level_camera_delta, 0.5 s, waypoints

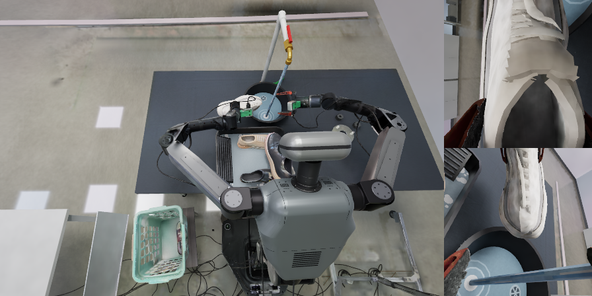R 312 900 600, -87 43 22, -15 -68 72, 90. L 85 941 591, 21 67 71, 11 71 -70, 61. Camera 1166, 0 93 36, 100 0 0

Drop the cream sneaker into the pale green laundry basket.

R500500500501500499501 L245480465474458524459
